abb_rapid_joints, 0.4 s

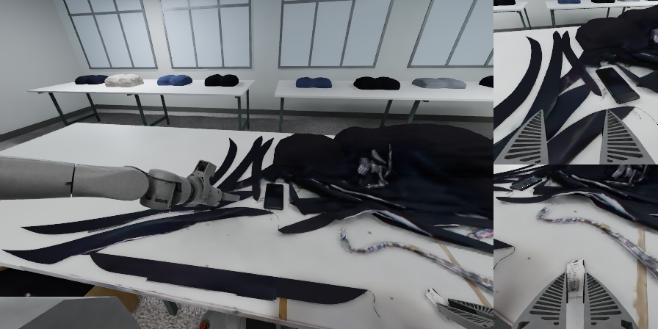R joints -155 -22 50 -128 29 -26 37, 3 -467 21, 67 17 -72, 24 -97 0, 29. L joints -2 67 117 -121 -93 10 30, 361 122 97, 69 -33 -64, -42 -91 0, 103. Base. Camera -235 27 593, 85 1 -52, 0 -100 -2
T_ROB_R: MoveAbsJ [-154.5,-21.7,50.0,-127.9,28.7,-26.1,37.4], vmax, fine, tool0;
T_ROB_R: g_MoveTo 29.2;
T_ROB_L: MoveAbsJ [-2.2,66.9,117.1,-121.0,-92.9,9.5,30.3], vmax, fine, tool0;
T_ROB_L: g_MoveTo 103.3;
Set_base [0.0,0.0,0.0];

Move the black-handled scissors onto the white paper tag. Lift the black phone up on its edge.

T_ROB_R: MoveAbsJ [-155.5,-21.1,54.0,-130.4,30.6,-28.5,38.1], vmax, fine, tool0;
T_ROB_R: g_MoveTo 44.5;
T_ROB_L: MoveAbsJ [0.3,58.9,115.4,-118.7,-96.7,6.3,38.1], vmax, fine, tool0;
T_ROB_L: g_MoveTo 104.3;
Set_base [-0.1,0.0,0.0];
